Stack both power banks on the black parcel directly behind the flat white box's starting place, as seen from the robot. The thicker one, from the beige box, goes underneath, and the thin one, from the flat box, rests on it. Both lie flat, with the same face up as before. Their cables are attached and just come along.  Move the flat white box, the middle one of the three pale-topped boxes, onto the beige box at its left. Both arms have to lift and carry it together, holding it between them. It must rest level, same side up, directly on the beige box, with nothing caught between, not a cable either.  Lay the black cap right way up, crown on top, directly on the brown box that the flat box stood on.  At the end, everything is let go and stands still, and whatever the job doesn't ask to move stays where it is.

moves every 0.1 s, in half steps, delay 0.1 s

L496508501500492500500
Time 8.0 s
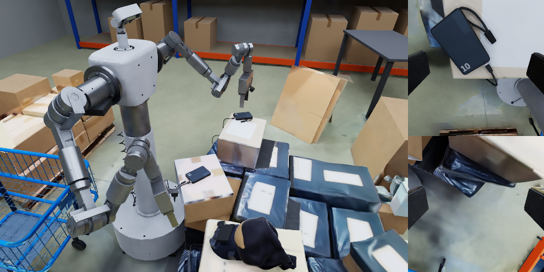C534 R470709413525597494530486406094e410695401 L558690605500600499463499407094e529670643

L492514507501484497500
L487528511501472496500e488518532
L482536515501464496500e483522542
L479544518502458495500
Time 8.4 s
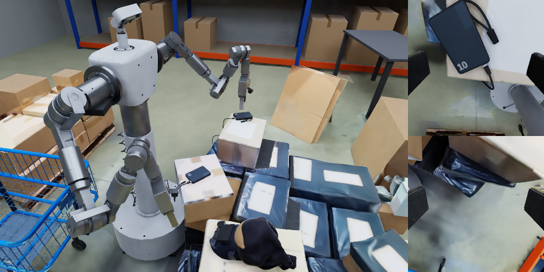C534 R470709413525597494530486406094e410695401 L556694607502600500479500402094e527674645

L476548517504452492500
L478544514502458495500e473534525
L479538514501464496500e479522535
L488526513501474497500
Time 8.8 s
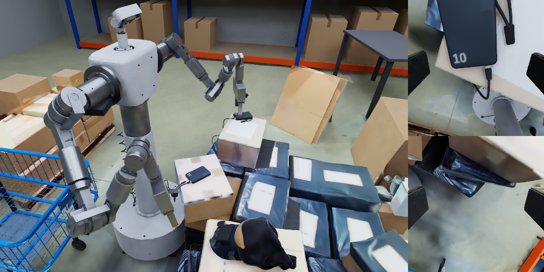C534 R470709413525597494530486406094e410695401 L552703609506600503511502401094e521682649

L491518510501484497500
L496508506501492497500
Le504492518
Le513482529
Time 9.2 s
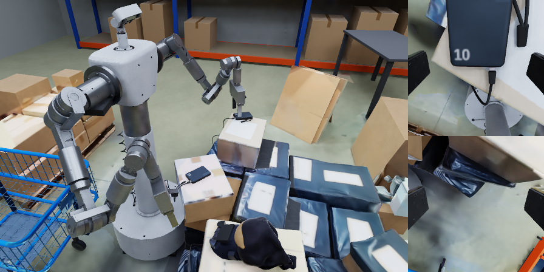C534 R470709413525597494530486406094e410695401 L550707610507600504521503402094e518686649

Le515480535
L501496502e515480535
Le514480533
hold
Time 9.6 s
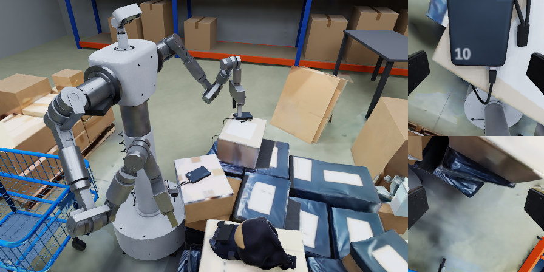C534 R470709413525597494530486406094e410695401 L550707610507600504521503402094e518685650

hold
Le509486524
Le515480535
Le512482534
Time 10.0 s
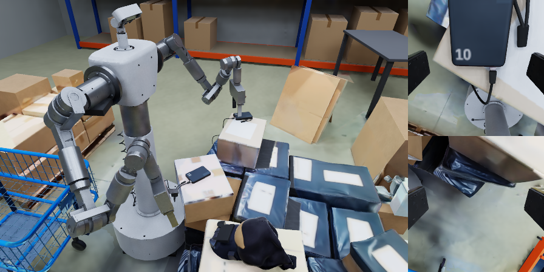C534 R470709413525597494530486406094e410695401 L550706611507600504521503402094e517686648

Le511484530
Le511484530
L500518500
L499534498
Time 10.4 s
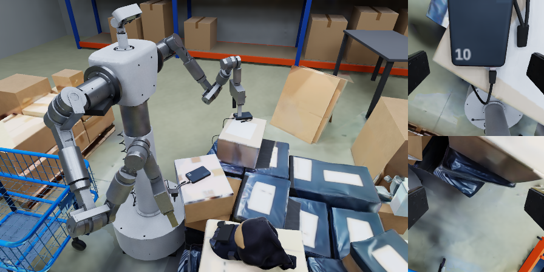C534 R470709413525597494530486406094e410695401 L550707610507600504521503402094e517686649

L498540501
L498540501e487506536
L498532501e494500536
L497522503
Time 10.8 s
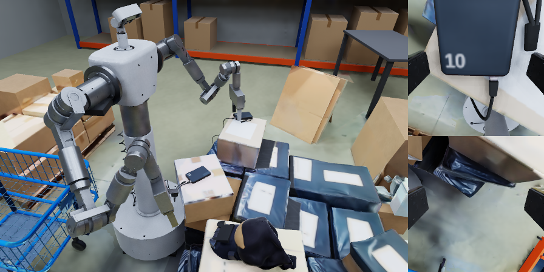C534 R470709413525597494530486406094e410695401 L550714610508600504521502402094e514688653

L498510501500500500460
L500502500500500500460
L500500500500500500475
L500500500498500501484
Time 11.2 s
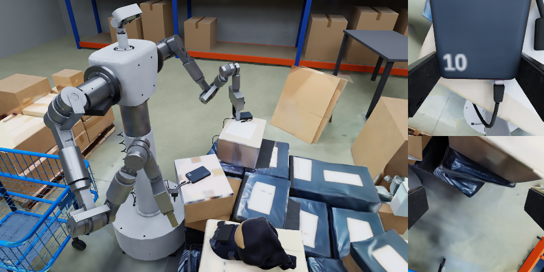C534 R470709413525597494530486406094e410695401 L549717610507600504521503402067e514689655

L500500500500500500484
L500500500500500500484
hold
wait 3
L501480496
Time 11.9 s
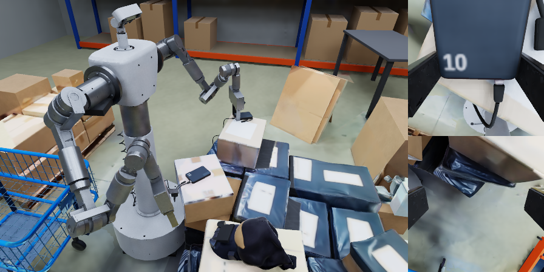C534 R470709413525597494530486406094e410695401 L550717610507600504521502402067e514688655

L502460493
L488464455499512498490
L474474420499524496490e511498424
L462486395498530494490e491514393
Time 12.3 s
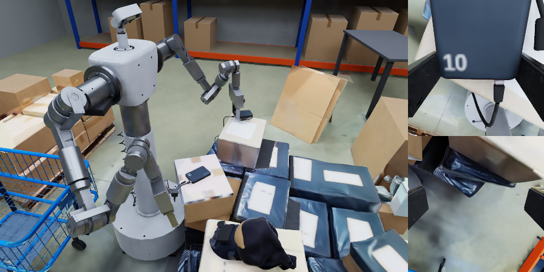C534 R470709413525597494530486406094e410695401 L548711604508600504515502401067e516687648

L456494384498530494490e485512399
L455498380496530495490e498496429
L456500384498532494490
L458498383499532496490
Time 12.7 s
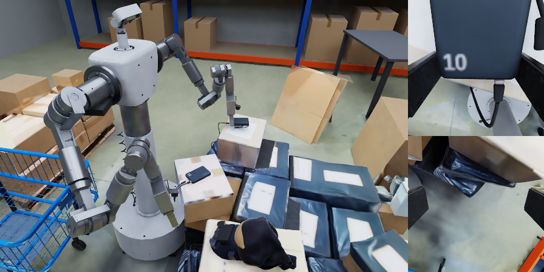C534 R470709413525597494530486406094e410695401 L539710581512599500492501400067e515688628

L458498381497532497490
L462498382497532499490e509472435
L466498381500532500490e510464433
L512498392499530498490
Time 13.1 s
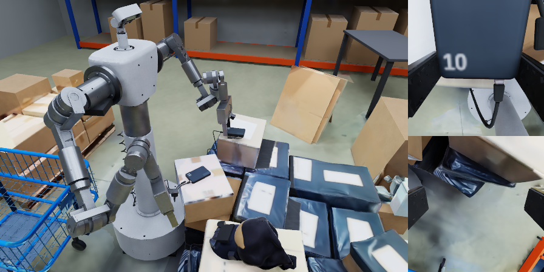C534 R470709413525597494530486406094e410695401 L531710556513599496469500405067e515684614

L554500402499528498490
L592500431499520498490
L612500450497516499490
L619500460499512498490
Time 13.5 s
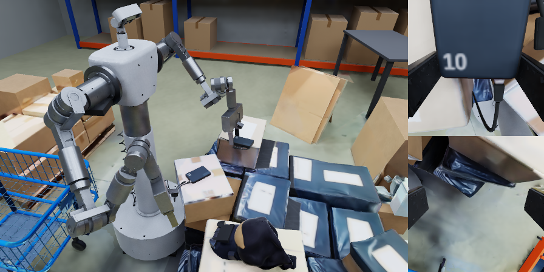C534 R470709413525597494530486406094e410695401 L543711537512599493451500413067e521672606

L617500460499512498490
L609518455497520499490
L599536450497528499490
L560570449497536499490
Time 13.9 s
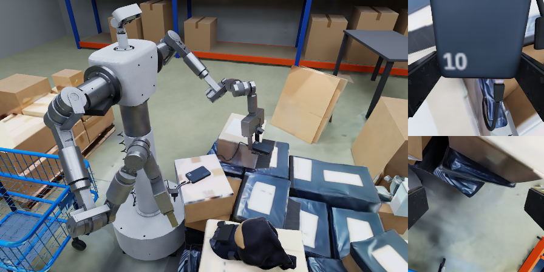C534 R470709413525597494530486406094e410695401 L567714529512599491439501421067e527660603

L524596447497542497490
L498612454499538498490
L489614457500532500490
L483602464500524500490
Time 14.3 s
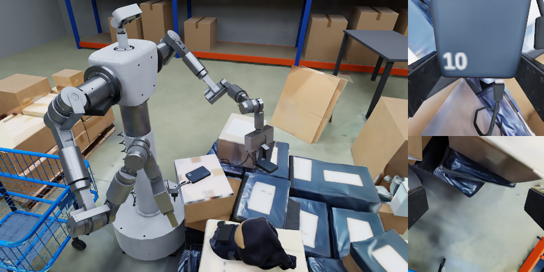C534 R470709413525597494530486406094e410695401 L573732520511599487421501439067e525658597

L478590469498516501490
L484564480498510501490
L490542489
L495528493500502500490
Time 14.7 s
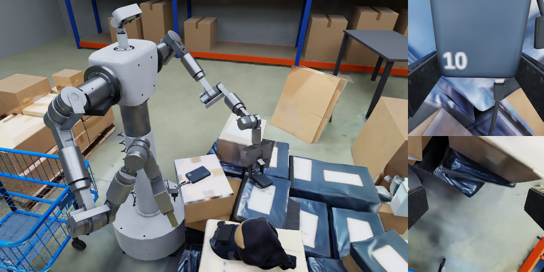C534 R470709413525597494530486406094e410695401 L569752514508599485413500450067e519661589

L497522497
L499510498
hold
hold
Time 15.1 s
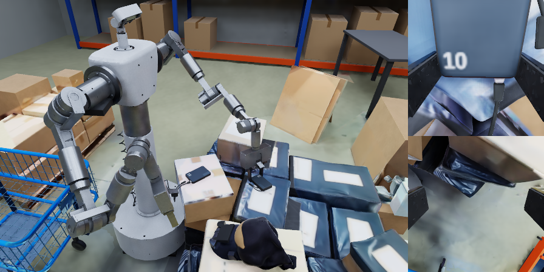C534 R470709413525597494530486406094e410695401 L569755513508599485413500451067e518660587

hold
hold
L500500500500500500520
L500500500500500500520
L500500500500500500509
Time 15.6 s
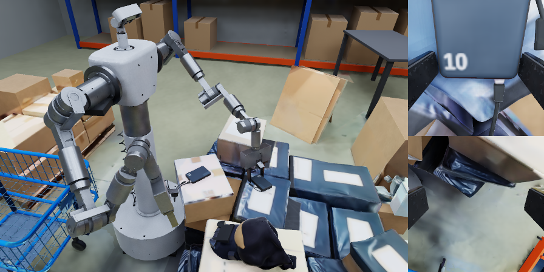C534 R470709413525597494530486406094e410695401 L569755513508599485413500451082e518660587

hold
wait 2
L497478503
L496456506
R505500520501498497500 L495424517500504500508
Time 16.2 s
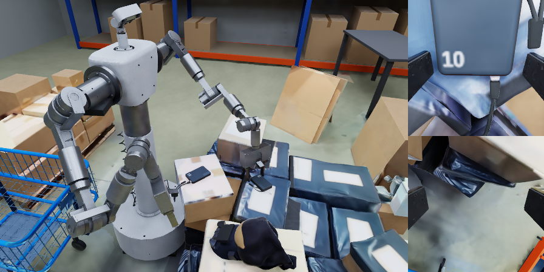C534 R470709413525597494530486406094e410695401 L568752513508598485413500451086e519661590

R510500539505496496500e504500501 L492398526500508500508
R521502571508490493500e512504515 L492386537499514498500
R527502592509486490500 L490382544501518497500
R531502612511486490500 L486382556502522499500
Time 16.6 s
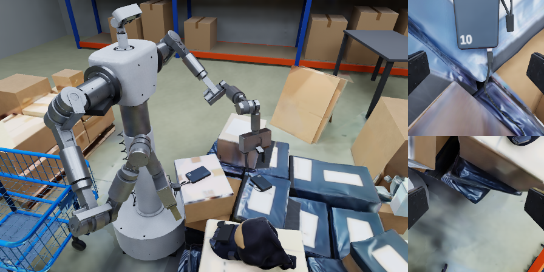C534 R473709423529596499534488407094e412696404 L566730519508598484409500458094e526661600

R532502618513486489500 L484386561500526500500
R533504622512484487500e516520552 L477410585498536501500e528502577
R533506622512484487500e511518549 L469432603496546499500e521514594
R533506622513484489500 L466466608496546499500
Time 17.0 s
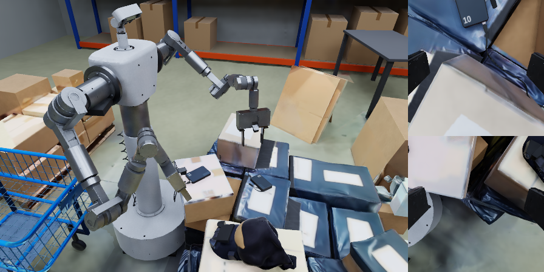C534 R480709448537592511543493410094e417701416 L561708533504598482402500483094e532658614

R532508620513484489500 L467486605497544499500
R532512620512486487500 L477496578500530500500
R530514621512486487500 L485498552498520501500
R526514610513486489500 L494498524498510501500
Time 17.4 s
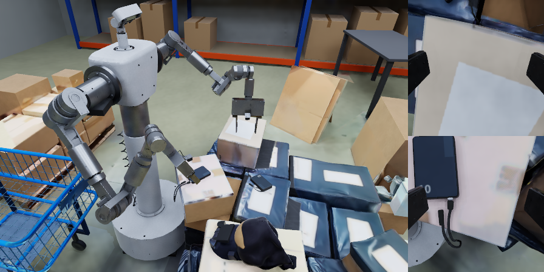C534 R487711474544587523552497415094e418705428 L556705552499598480401501510094e535661633

R524514598512488492500 L498500507
R518510568507492495500
R512506545505494496500
R505504520
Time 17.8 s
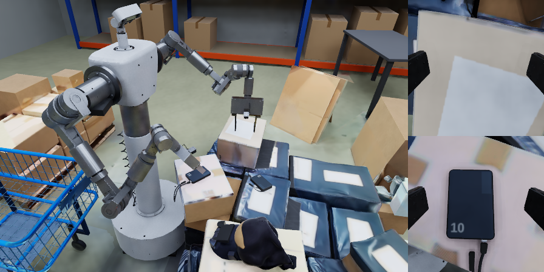C534 R492714491546582533559499419094e416708437 L555705554498598479401500513094e535662635

R499502504
hold
hold
R501516504
R502530506
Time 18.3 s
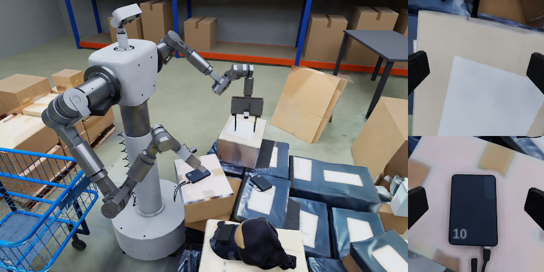C534 R493714493547582534559500419094e414709438 L555705554498598479401500513094e535662635

R501546508
R501556508
R499548504
R500538500
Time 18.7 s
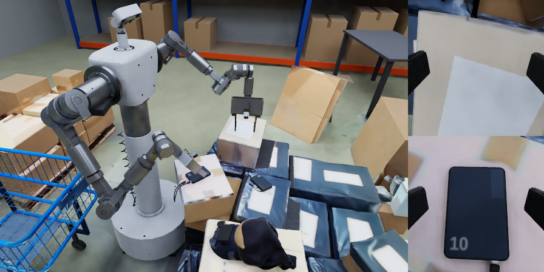C534 R493723495547581534559500419094e408712438 L555705554498598479401500513094e535662635

R500528500
R498520501
R498510501498500501461
R500504500498500501461
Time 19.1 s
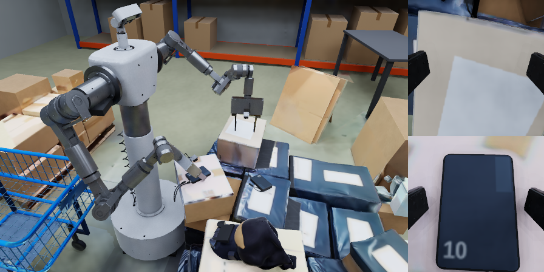C534 R493729495547582534559500419085e404713438 L555705554498598479401500513094e535662635

R502500499500500500479
R500500500500500500483
R500500500500500500483
R499500498500500500483
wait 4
R503480501
R505458502
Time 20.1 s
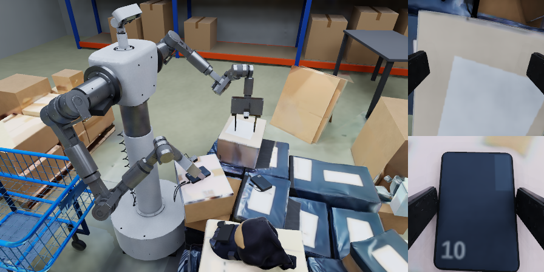C534 R493729494546582533559499419073e406712438 L555705554498598479401500513094e535662635

R529430504
R551410505499502498490
R584420510499506498490
R607438515502508499490
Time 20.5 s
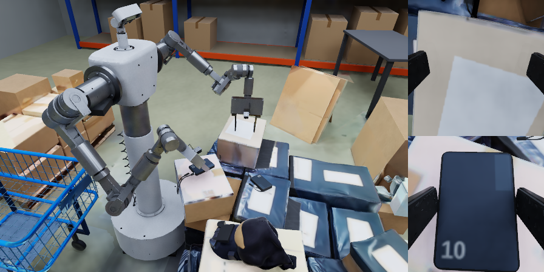C534 R500715495547582532558499419073e420707441 L555705554498598479401500513094e535662635

R621466516502508499490
R625488517499508498490
R627496516499508498490
R627494516500508500490
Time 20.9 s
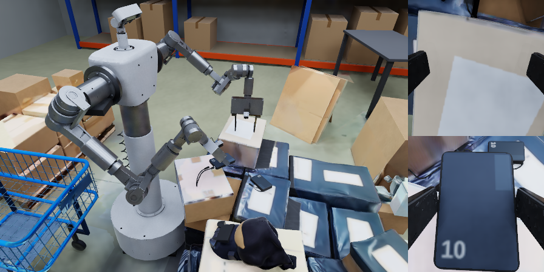C534 R526710498549582530552500415073e438697447 L555705554498598479401500513094e535662635

R627494516500508500490
R628494518499508498490
R628498518499508498490
R625500517499506498490
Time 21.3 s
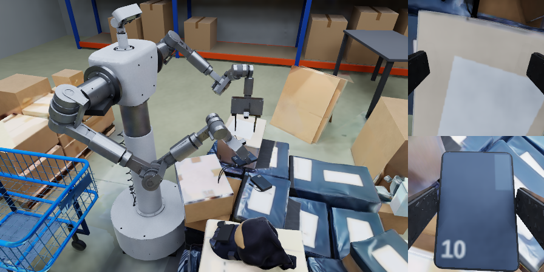C534 R553710501550582527547500412073e451685453 L555705554498598479401500513094e535662635

R609532514501506497490
R596562514502506499490
R556598508
R524612506
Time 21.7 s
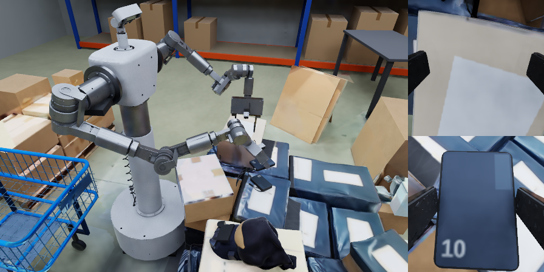C534 R574720503552582524543499410073e460674460 L555705554498598479401500513094e535662635

R505612502
R501602502
R501572502
R501546502
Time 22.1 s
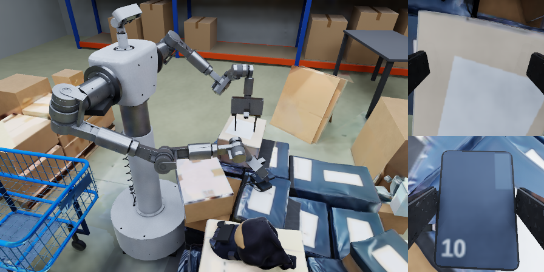C534 R576743503552582524543499410073e459676463 L555705554498598479401500513094e535662635

R501530502
R501522502
R500510500
hold
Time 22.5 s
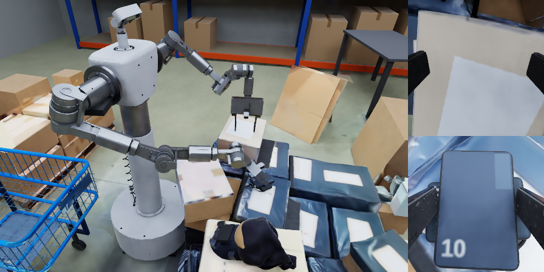C534 R576748504552582524543499410073e459676464 L555705554498598479401500513094e535662635

hold
hold
R500502500500502500522
R500500500500502500522
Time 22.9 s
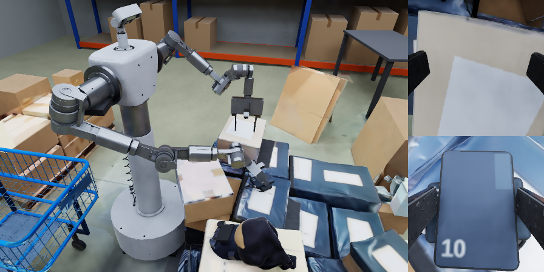C534 R576748504552582524543499410077e459676464 L555705554498598479401500513094e535662635

R500500500500500500511
hold
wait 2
R498478501
R497456499
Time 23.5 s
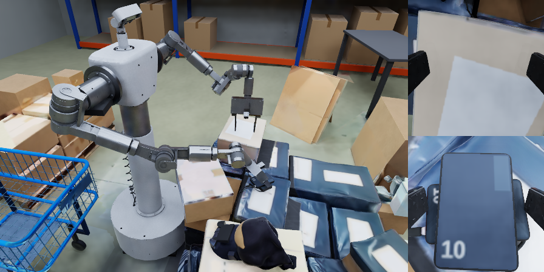C534 R576747504552582524543499410094e459676464 L555705554498598479401500513094e535662635

R482428485
R468408471
R448408449498498501500
R433414437498494501500
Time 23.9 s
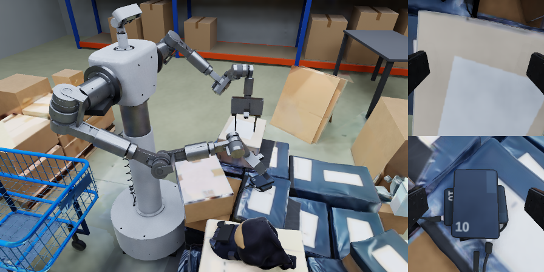C534 R571730501552582525544499410094e456680457 L555705554498598479401500513094e534662635

R421444426498476501500 L480502497502496499500
R413468423498458501500 L461504491502494499500
R412490421497448503500 L427508481504490501500
R416500426497444503500 L405510477506486500500
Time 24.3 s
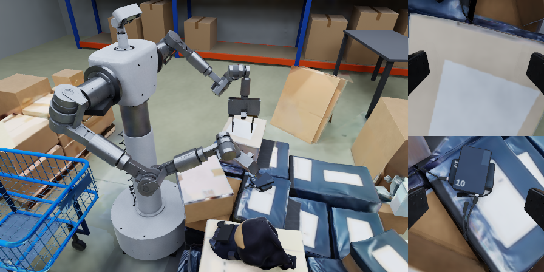C534 R554720486545583534563497423094e450686442 L549705552499598480400500508094e533664633

R416504426497444503500e480500431 L388512472504486501500
R416502426496444501500e484494438 L382512472504484501500
R417502428497444503500 L377512472506484500500e439562413
R417502428497442503500 L377512470506486500500e423566402
